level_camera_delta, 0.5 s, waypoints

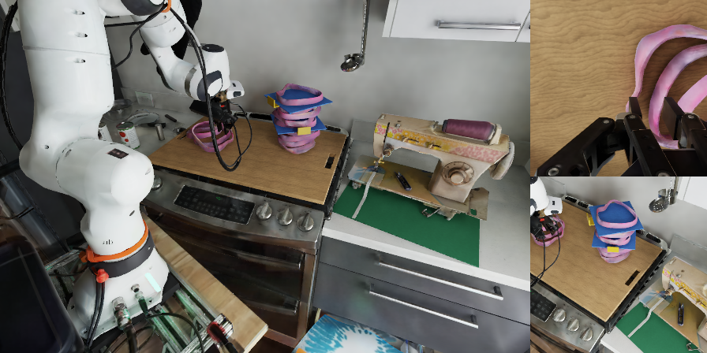R -179 495 1009, -5 95 30, -89 -18 42, 28. Camera 646, -1 59 81, 100 2 0

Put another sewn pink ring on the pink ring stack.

R488551501503514488499
